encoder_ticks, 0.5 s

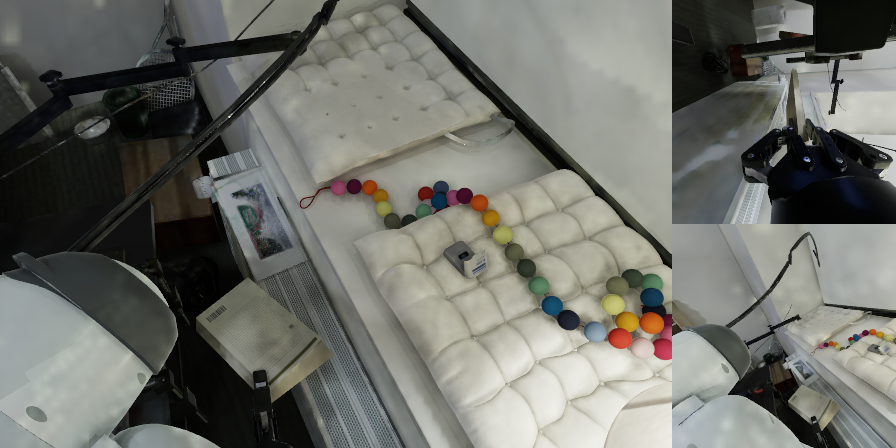R joints -47 70 0 -100 46 93 -81, 338 -91 84, 5 99 -16, 8 15 99, 25. Camera 394 -369 897, 15 56 -81, 97 -26 0
1513,2847,2044,905,2569,3104,1129,25

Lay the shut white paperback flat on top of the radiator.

1379,3034,2090,1064,2647,3032,1071,0
